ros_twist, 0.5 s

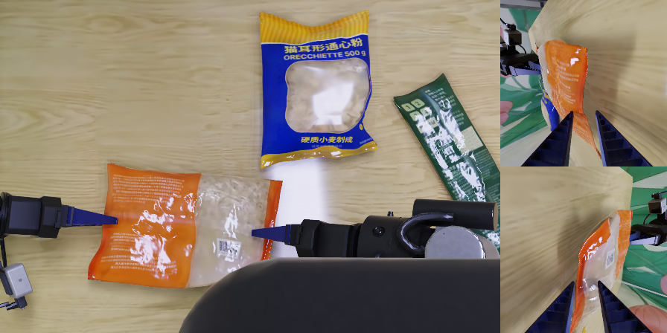R 212 2 35, 7 85 -52, 4 52 85, 33. L 233 232 37, -7 -85 -52, 4 52 -85, 32. Camera 142 22 870, 20 0 -98, -1 -100 0

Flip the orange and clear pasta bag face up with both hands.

right_twist: {linear: {x: -0.001, y: -0.010, z: 0.000}, angular: {x: 0.00, y: 0.00, z: 0.00}}
right_gripper: {position: 0.000}
left_twist: {linear: {x: 0.001, y: 0.011, z: -0.001}, angular: {x: 0.00, y: -0.01, z: 0.00}}
left_gripper: {position: 0.000}
